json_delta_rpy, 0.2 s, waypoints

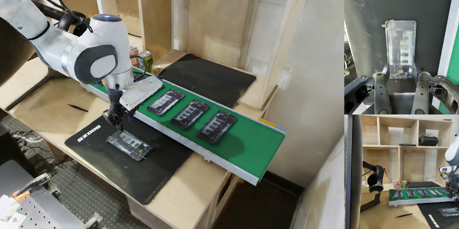R 459 -12 102, -1 0 -100, 100 -2 -1, 46. Camera 102 -468 646, 60 44 -67, 59 -81 -1

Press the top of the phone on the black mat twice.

{"arm": {"position": {"x": -25.7, "y": 1.0, "z": 65.0}, "rotation": {"roll": 0.4, "pitch": -0.6, "yaw": 0.3}, "grip": 0.97}}
